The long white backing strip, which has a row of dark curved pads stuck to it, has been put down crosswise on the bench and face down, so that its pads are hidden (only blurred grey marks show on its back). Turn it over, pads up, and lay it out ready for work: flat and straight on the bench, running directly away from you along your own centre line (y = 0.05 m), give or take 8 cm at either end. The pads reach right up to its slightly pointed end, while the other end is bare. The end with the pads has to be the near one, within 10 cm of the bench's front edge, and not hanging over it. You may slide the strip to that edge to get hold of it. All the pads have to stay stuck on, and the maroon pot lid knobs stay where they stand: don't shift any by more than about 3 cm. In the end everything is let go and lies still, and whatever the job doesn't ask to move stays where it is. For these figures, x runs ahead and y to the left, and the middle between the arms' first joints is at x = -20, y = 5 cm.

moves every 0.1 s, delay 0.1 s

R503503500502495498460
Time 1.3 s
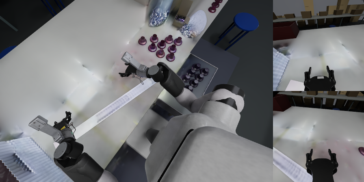C573 R476665339429557540547497588070e587659276 L388666259439559553568504573071e478654168

R506506500505490497460
R512512502507487494460
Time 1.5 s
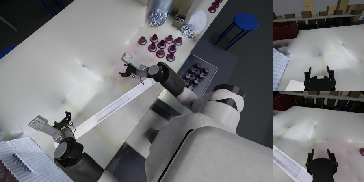C573 R476665338426557537541494591040e591658280 L388666259439559553568504573071e478654168

R516515501508485493460
R517516502509484493472
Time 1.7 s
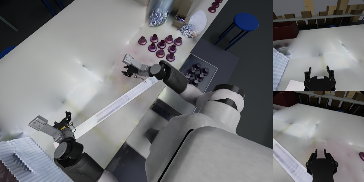C573 R479667338425558532530488594013e598654285 L388666259439559553568504573071e478654168

R518518502509484492487
R519519502508484492500
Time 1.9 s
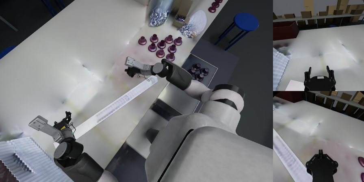C573 R481670338424559526518481596000e604649291 L388666259439559553568504573071e478654168

R519518502508484493500
R520519502509485492500
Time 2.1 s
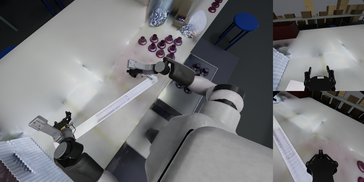C573 R485673338423561521506475597000e609644295 L388666259439559553568504573071e478654168

R520519501509484492500
R520519501508484493500
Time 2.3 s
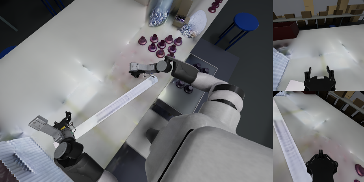C573 R488677337424563516493469595000e614639299 L388666259439559553568504573071e478654168

R520519503508484493500
R520520501508484492500
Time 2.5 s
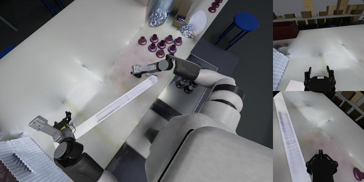C573 R491679338425565512484465592000e616635301 L388666259439559553568504573071e478654168

R520519502508484493500
R521519501508484493500
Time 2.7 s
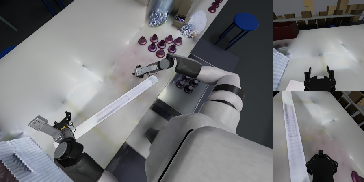C573 R494683337427568507472461587000e618630304 L388666259439559553568504573071e478654168

R521520502508484493500
R521519501508484493500
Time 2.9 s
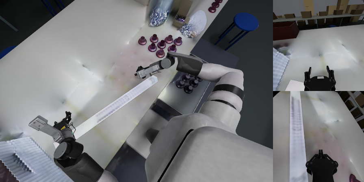C573 R499687338430571501457456579000e619626308 L388666259439559553568504573071e478654168

R521520501508484493500
R519519500507485493500
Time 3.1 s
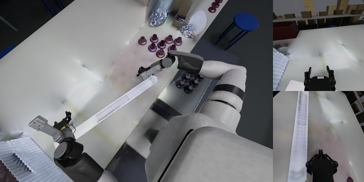C573 R502690338433574498447454571000e620622310 L388666259439559553568504573071e478654168

R517516500506488494500
R513512500505490496500
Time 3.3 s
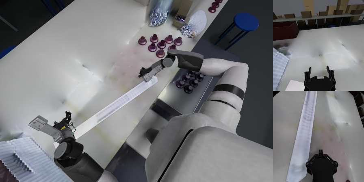C573 R505693338435576496440453565000e620620311 L388666259439559553568504573071e478654168

R508508500503495497500
R507507501502496497500
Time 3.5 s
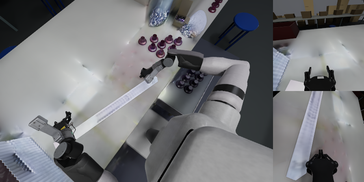C573 R507695338437578494436452560000e620619313 L388666259439559553568504573071e478654168

R507507500502495498500
R507506501503494498500
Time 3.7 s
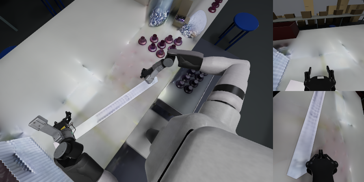C573 R509696338439579493432453556000e619618313 L388666259439559553568504573071e478654168

R507506500503495498500
R507506500502495498500
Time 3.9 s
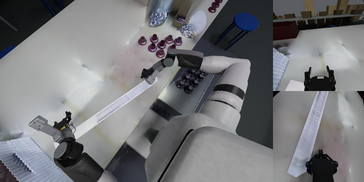C573 R509697338440580493430452554000e619617314 L388666259439559553568504573071e478654168

R507507500502495498500
R505505501502497498500
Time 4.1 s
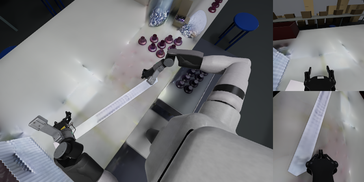C573 R511698337441581492427452550000e619616314 L388666259439559553568504573071e478654168

R502502501
hold
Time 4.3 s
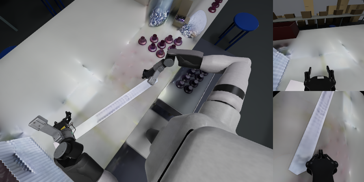C573 R511699337442581492427453549000e619616315 L388666259439559553568504573071e478654168

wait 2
R501504500
R501506500
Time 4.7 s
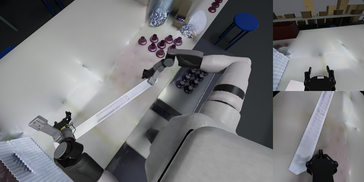C573 R512699338442581492426453548000e619616315 L388666259439559553568504573071e478654168

R500506500
R499506500
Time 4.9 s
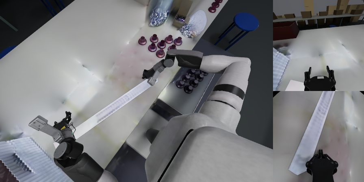C573 R512701338443582492426453548000e619616315 L388666259439559553568504573071e478654168

R499507500
R499507499
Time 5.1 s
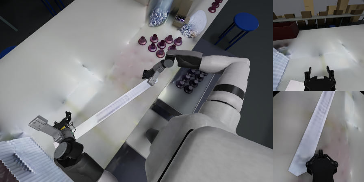C573 R512702338443582492426453548000e618617315 L388666259439559553568504573071e478654168

R499507499
R499507499
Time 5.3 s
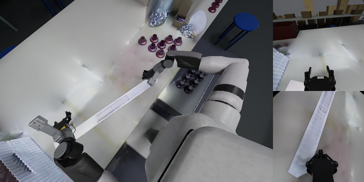C573 R511703338442581492426452548000e618618314 L388666259439559553568504573071e478654168

R500508499
R500500500500500500500
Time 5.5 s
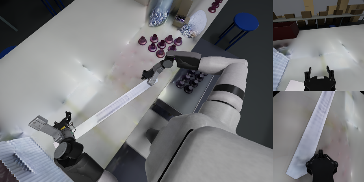C573 R511703338441581492427452548000e618619314 L388666259439559553568504573071e478654168

R500500500
hold
